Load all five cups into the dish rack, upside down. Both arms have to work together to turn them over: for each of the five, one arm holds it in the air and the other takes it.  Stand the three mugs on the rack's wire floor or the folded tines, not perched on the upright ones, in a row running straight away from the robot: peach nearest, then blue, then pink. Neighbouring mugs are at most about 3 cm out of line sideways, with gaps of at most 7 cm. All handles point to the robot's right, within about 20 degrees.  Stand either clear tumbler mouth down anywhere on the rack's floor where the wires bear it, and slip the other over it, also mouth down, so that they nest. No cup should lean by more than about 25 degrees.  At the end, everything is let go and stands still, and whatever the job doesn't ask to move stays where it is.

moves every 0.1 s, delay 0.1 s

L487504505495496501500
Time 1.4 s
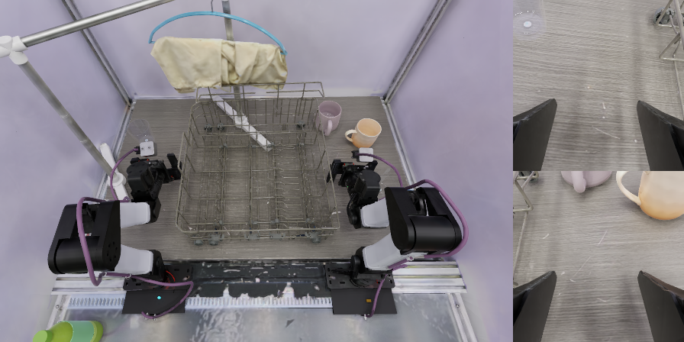C560 R573696373499526597600505500089 L415692375496530595599491507088

L473509511491491502500
L460506524488486503500
L449499536488483505500
L450492542489483505500
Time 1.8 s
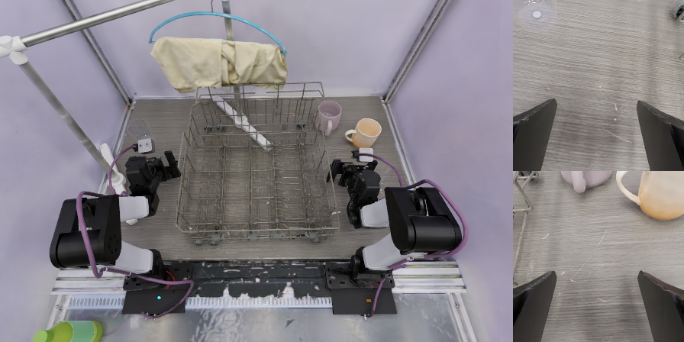C560 R573696373499526597600505500089 L407694380487539591598493517088

L452490541490485505500
L457490535492488505500
L460490531494490504500
L464488526497492504500
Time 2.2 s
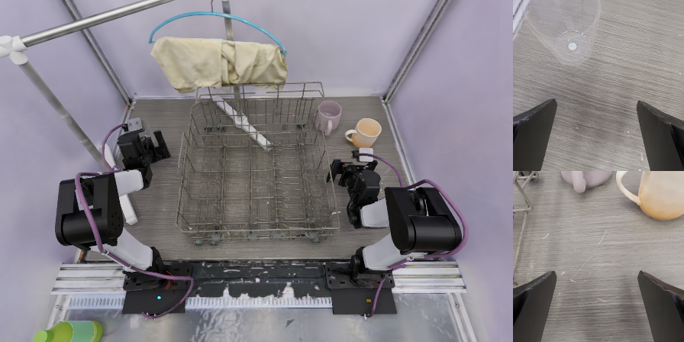C560 R573696373499526597600505500089 L395691393475544586596498529088

L467486525499494504500
L477488517500496503500
L484490510501497502500
L490492505
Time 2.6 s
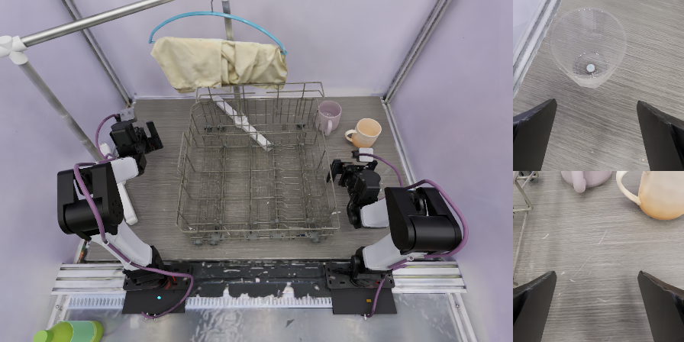C560 R573696373499526597600505500089 L389689398470545584594500533088

L492493504
L492492505
L492492505
L492492505
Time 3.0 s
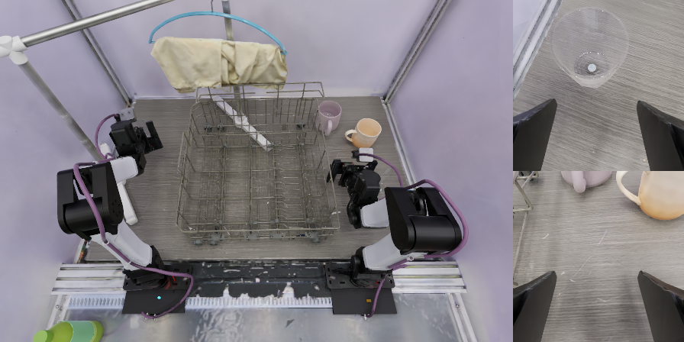C560 R573696373499526597600505500089 L388689398470545584594500534088

L494493504
L497497502
hold
hold
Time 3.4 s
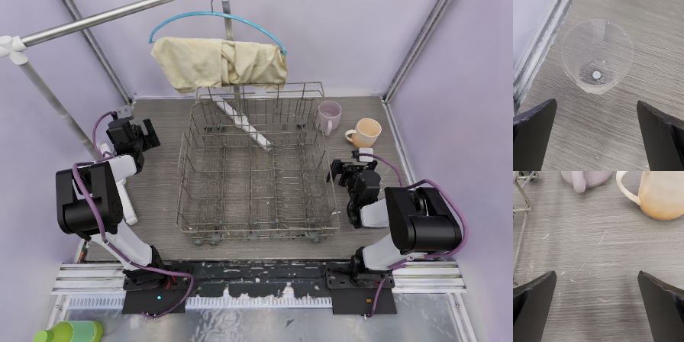C560 R573696373499526597600505500089 L387688399469544584594500535088

hold
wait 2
L497503509
L493508518501501501500
L489512526
